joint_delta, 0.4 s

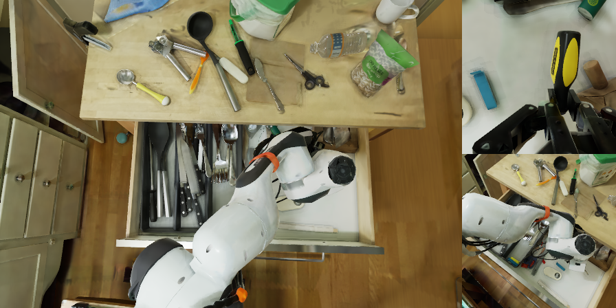R joints -23 56 -19 -81 38 140 46, 619 -446 83, 24 2 -97, 93 -31 22, 21. Camera 412 -212 1127, 19 2 -98, 10 -100 0

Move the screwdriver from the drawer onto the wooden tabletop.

R501502498502496494502479
